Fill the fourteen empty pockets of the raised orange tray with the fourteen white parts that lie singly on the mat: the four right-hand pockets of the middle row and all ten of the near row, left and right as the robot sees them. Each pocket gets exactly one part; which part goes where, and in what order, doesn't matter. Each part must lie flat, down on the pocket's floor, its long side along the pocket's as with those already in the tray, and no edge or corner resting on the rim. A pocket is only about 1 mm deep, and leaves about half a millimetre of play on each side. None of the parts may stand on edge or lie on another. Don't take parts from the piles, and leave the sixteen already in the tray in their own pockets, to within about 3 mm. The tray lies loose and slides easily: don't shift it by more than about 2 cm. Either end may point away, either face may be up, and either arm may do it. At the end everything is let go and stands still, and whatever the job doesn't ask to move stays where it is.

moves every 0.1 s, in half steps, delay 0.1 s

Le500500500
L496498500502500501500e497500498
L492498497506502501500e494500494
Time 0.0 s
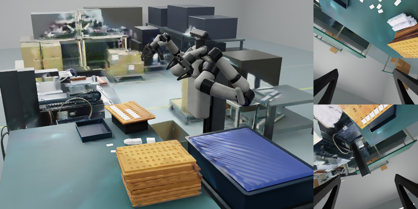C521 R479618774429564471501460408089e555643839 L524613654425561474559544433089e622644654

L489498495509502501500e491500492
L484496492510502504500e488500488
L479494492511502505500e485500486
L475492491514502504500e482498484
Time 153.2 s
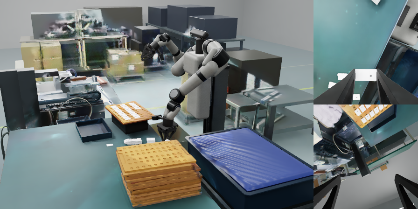C521 R479618774429564471501460408089e555643839 L515699639491599513577499564033e581589644

L437454621507510511500
L434454622508512514500
L435454620509512515500
L438460624510512514500
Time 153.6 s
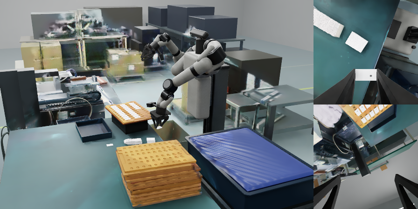C521 R479618774429564471501460408089e555643839 L505690664486597520581499559033e577586645

L438462624510512514500
L439472629510512514500
L441482630509512512500
L443496634510512511500
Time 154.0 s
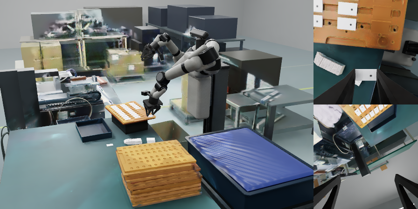C521 R479618774429564471501460408089e555643839 L493683688479594528585503553033e566588647

L444500637511510509500
L449504624509508508500
L451504610506506506500
L458506594504504505500
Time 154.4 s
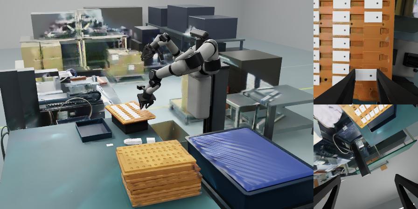C521 R479618774429564471501460408089e555643839 L482683713476591535588505548033e550594651

L462508585
L473516563
L477520549
L488518528
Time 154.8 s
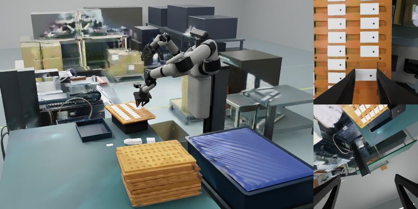C521 R479618774429564471501460408089e555643839 L476685727476590536589505546033e539601657

L491516511
L492508502
L491504499
L493500503
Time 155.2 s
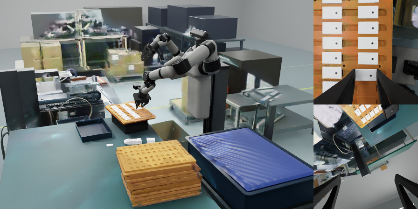C521 R479618774429564471501460408089e555643839 L476688730476590537589504546033e536603659

L494500501
L494500501
L494500501
L496500502
L497500501
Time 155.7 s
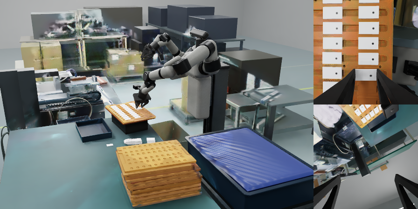C521 R479618774429564471501460408089e555643839 L476688730476590536588505547033e536604659

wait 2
L497502501
L497506501
L499510502
L502510501
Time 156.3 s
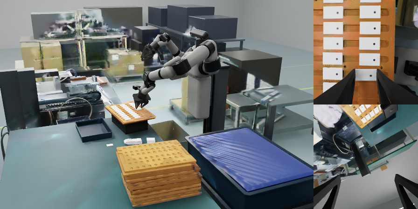C521 R479618774429564471501460408089e555643839 L475689730475590536588505547033e536604659

L503510499
L503508499
L506506494
L510506487
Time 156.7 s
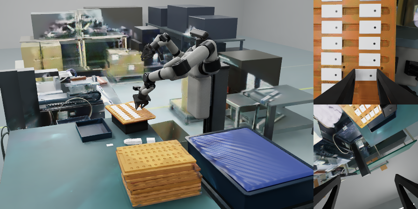C521 R479618774429564471501460408089e555643839 L475690730475590536588506547033e536605659

L514506490
L514508492
L514506500
L517506503
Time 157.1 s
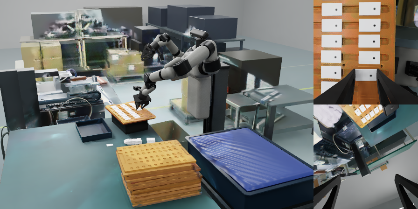C521 R479618774429564471501460408089e555643839 L476690729474589536588507547033e537605658

L515506502
L512506503
L511506502
L511504502
L511504502
L511504502
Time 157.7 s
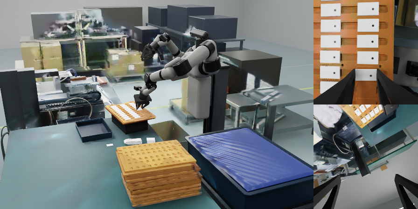C521 R479618774429564471501460408089e555643839 L476690729474589536588507547033e537605658

L507504500
L507504500
L506504499
L506504499
L504504498
L503504499
L503504499
L503502499501500498514
L500500500500500500512
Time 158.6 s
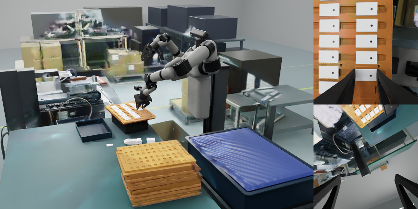C521 R479618774429564471501460408089e555643839 L477690729474589537588507547036e537605658

L496492500500500500506
L494486501
L495476497
L496466495
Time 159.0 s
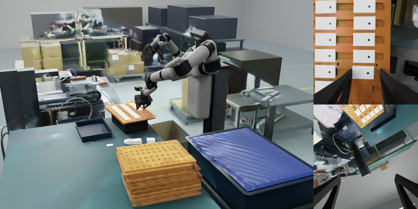C521 R479618774429564471501460408089e555643839 L478690729476590537588505547044e538604657

L501462461
L505460430
L514468386495496504500
L523476364493494500500
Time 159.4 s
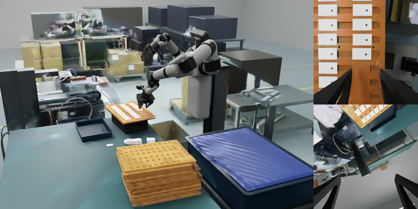C521 R479618774429564471501460408089e555643839 L483686720478590537588503546044e545599653

L528482355491492499500
L525482353491492499500
L530492356489492498500
L528500355488492497500
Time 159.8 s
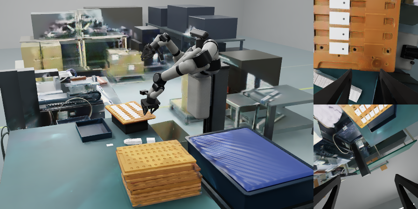C521 R479618774429564471501460408089e555643839 L492686692481593531586501550044e563590647

L528514355487492494500
L527522357487492494500
L529530362487492494500
L529532362487494494500
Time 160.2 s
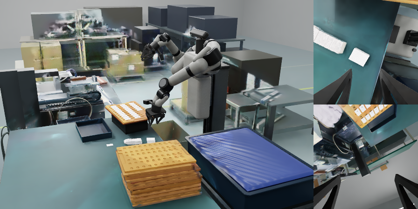C521 R479618774429564471501460408089e555643839 L500691664486596522583499555044e574588645

L532536365487494494500
L535538364489494495500
L530538375491496495500
L529536381493496496500
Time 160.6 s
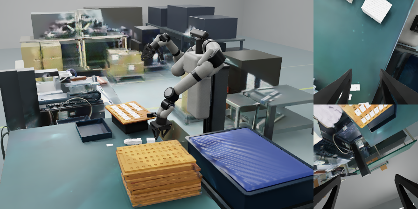C521 R479618774429564471501460408089e555643839 L510701634491599513580499560044e576591643

L518534406
L510532419
L502534447
L497538467
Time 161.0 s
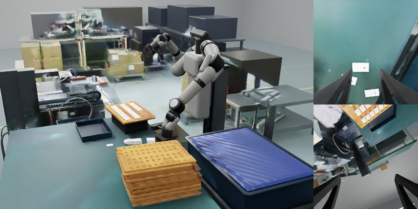C521 R479618774429564471501460408089e555643839 L516708618493599512579498562044e575596641

L483528494
L476516501498504503500
L476500497497502505500
L475490491496502507500
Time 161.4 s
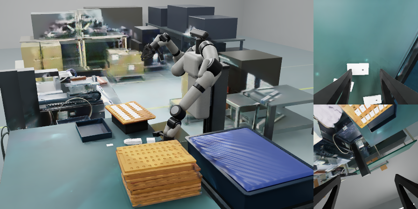C521 R479618774429564471501460408089e555643839 L517715617495599513579496561044e573601640

L477488491496502507500
L479490492496502507500
L479490492497502505500
L481490493497502505500
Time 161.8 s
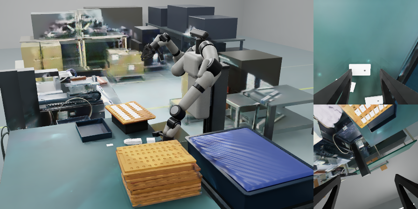C521 R479618774429564471501460408089e555643839 L517715617494599513579497561044e573601640

L484492495
L491494499
L493496500
L496498500
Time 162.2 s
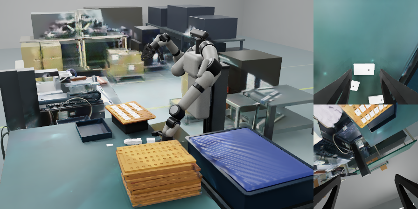C521 R479618774429564471501460408089e555643839 L515714616493599512579499561044e573601640

L496498500
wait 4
L499506502
L499512502
L499514502
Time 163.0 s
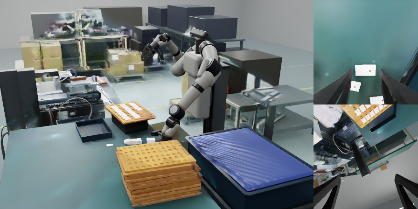C521 R479618774429564471501460408089e555643839 L514714616492599511580500560044e572601640

L503514502
L502512501
L500508500
L502508501500500500495
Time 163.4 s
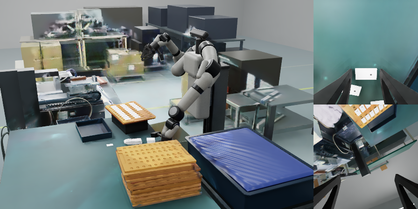C521 R479618774429564471501460408089e555643839 L514716616492599511580499560044e571602640

L504508500500500500495
L504506500501500498495
L504504500501498498495
L504504500501498498495
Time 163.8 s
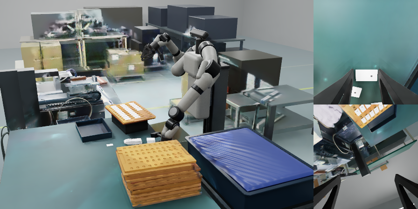C521 R479618774429564471501460408089e555643839 L514716617492599511580500560038e571603640

L504504500501500498495
L504494500501500498495
L506486499501498498495
L509472496501498498495
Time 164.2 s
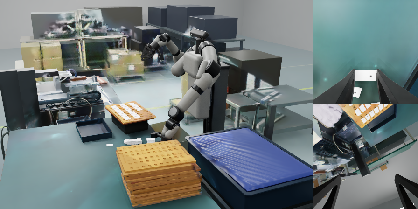C521 R479618774429564471501460408089e555643839 L514716617491599511580500560033e571602640

L510460495501498498495
L513468494499498497508
L512482496
L513496501
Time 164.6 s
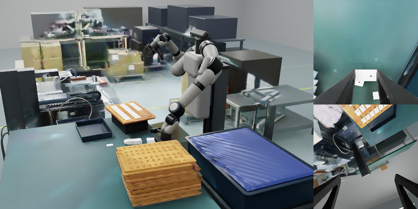C521 R479618774429564471501460408089e555643839 L513709616490599511580502559033e574598641

L513502501
L513502501
L513502501
L513502501
L512504500
L507502500
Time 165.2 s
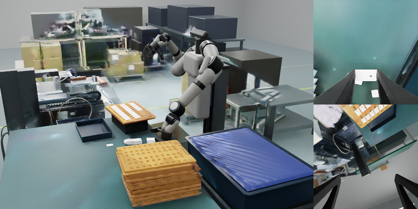C521 R479618774429564471501460408089e555643839 L514709616491599511580501560033e574598641

L504502500
L504502500
hold
hold
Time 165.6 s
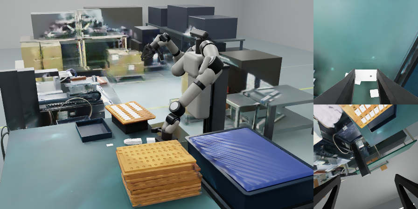C521 R479618774429564471501460408089e555643839 L514709616492599511580500560033e574598641

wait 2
L501488498
L501476498
L492458521
L483446543
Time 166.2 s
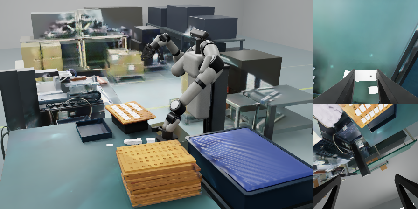C521 R479618774429564471501460408089e555643839 L515706617493599511579499561033e576595641

L466444585504504505500
L454448605505506508500
L450454622505508510500
L448458626507508511500
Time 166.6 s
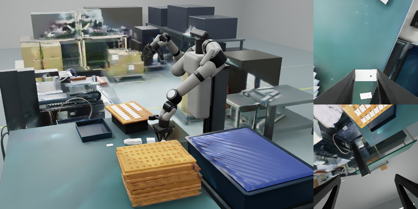C521 R479618774429564471501460408089e555643839 L510697634491598515581498559033e578590643

L447458632509510512500
L446460629509510512500
L443458630509510515500
L442456629509510515500
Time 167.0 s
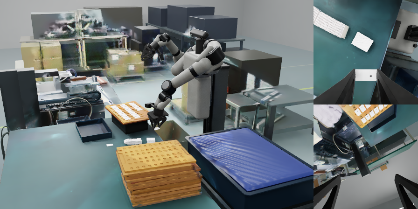C521 R479618774429564471501460408089e555643839 L501690661486596523584499555033e575587645

L446464633510510514500
L445470635509510512500
L447482639509510512500
L449490640510510511500
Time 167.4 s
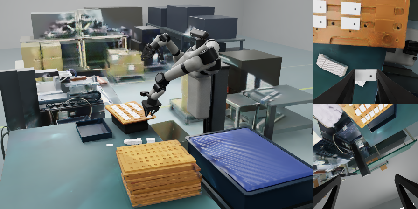C521 R479618774429564471501460408089e555643839 L491683687479593531587503550033e566587647

L457500631509508508500
L459502623506506509500
L465506603504504505500
L467508588
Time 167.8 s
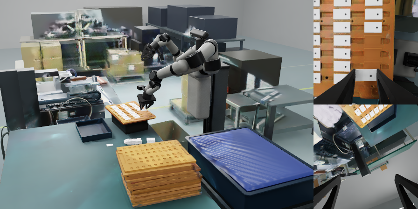C521 R479618774429564471501460408089e555643839 L483683711477590537589504546033e552593651

L472514565
L479518553
L488520528
L488514512
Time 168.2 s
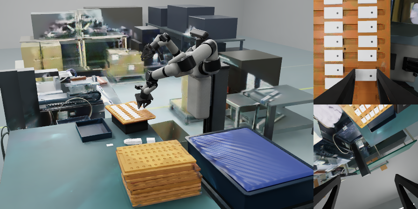C521 R479618774429564471501460408089e555643839 L479686723477590537589503545033e542599655

L491506504
L491502499
L492498502
L492498502
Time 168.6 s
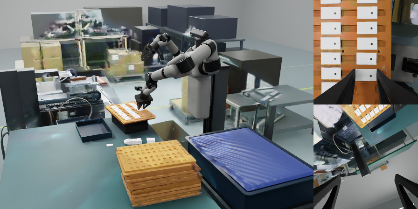C521 R479618774429564471501460408089e555643839 L479688724478590537589503546033e541601656

L493498503
L492498502
L494498501
L496498500
hold
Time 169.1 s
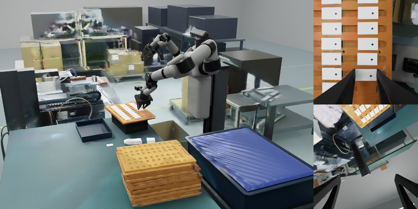C521 R479618774429564471501460408089e555643839 L479688724477590537589504546033e541601656

hold
L499504502
L498506503
L501510503
L502512501
L501510498
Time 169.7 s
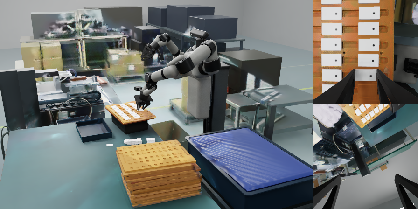C521 R479618774429564471501460408089e555643839 L478689724476590537589504546033e540602656

L503510499
L509506494
L513506487
L515506491
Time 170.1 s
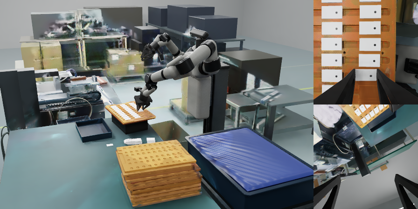C521 R479618774429564471501460408089e555643839 L478690724476590537589505546033e540602656

L516506493
L516506501
L520506503
L515506502
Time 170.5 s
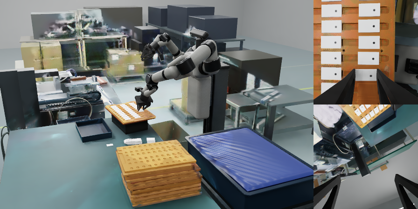C521 R479618774429564471501460408089e555643839 L479690723475589537589506546033e541602655

L513506501
L510504499
L510504499
L510504499
L512504500
L509504501
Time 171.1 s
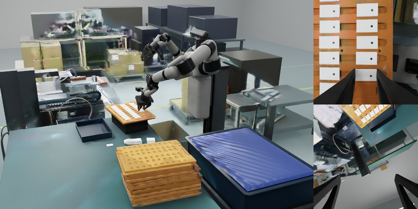C521 R479618774429564471501460408089e555643839 L479690724475589537589506546033e541602655

L507504500
L504504500
L504504500
L503502499500500500514
L500500500500500500512
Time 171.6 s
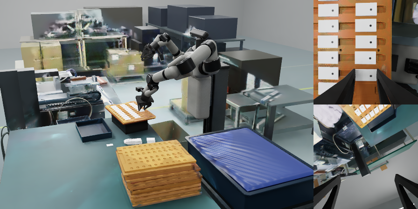C521 R479618774429564471501460408089e555643839 L480690724475589537589506546036e541602655

L497494501500500500506
L493486500
L494476499
L493468496
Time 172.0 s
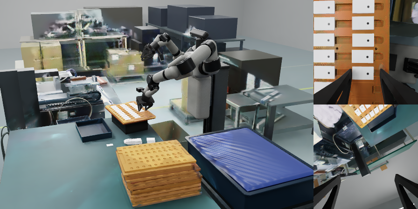C521 R479618774429564471501460408089e555643839 L481690723476590537589504546044e542601654

L498464468
L503462438
L511470399493498503500
L519478378490500501500
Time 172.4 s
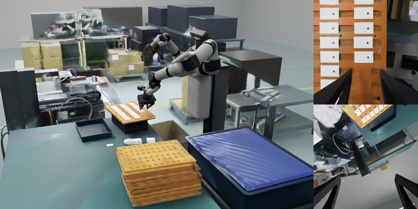C521 R479618774429564471501460408089e555643839 L485686715478590537589503546044e549596652

L524484367488502497500
L522484361486502496500
L521494363484502495500
L521502360482502496500
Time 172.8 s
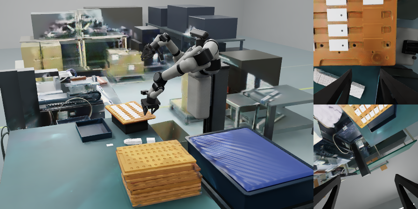C521 R479618774429564471501460408089e555643839 L492685690484594530590502544044e563588647

L523514364480504495500
L523520368479504492500
L522524370479504492500
L523526371479504492500
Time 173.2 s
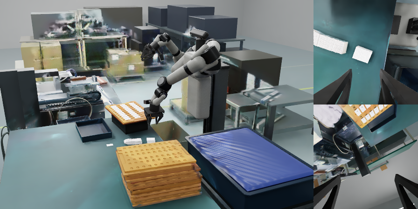C521 R479618774429564471501460408089e555643839 L499690663491598517591501542044e571586646

L526530370481504493500
L528532371482504491500
L531536373485504491500
L527534376485504493500
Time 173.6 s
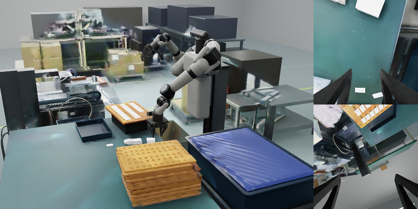C521 R479618774429564471501460408089e555643839 L505697637498600504592501539044e572588645

L525534386487502494500
L526534396490502494500
L518534417495504497500
L506534433
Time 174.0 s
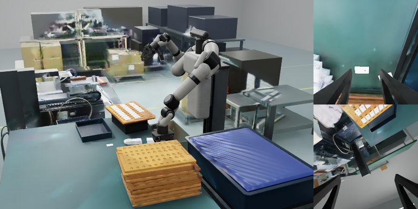C521 R479618774429564471501460408089e555643839 L513704614503600496592499539044e570594643

L497536458
L495538474
L489526491
L482516498
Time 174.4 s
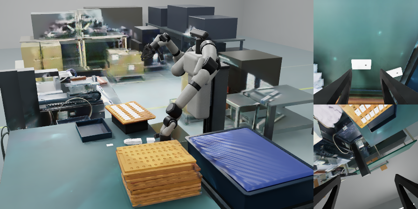C521 R479618774429564471501460408089e555643839 L516712606504600496592497538044e567600642

L479502499
L479494496
L483492497
L483492497
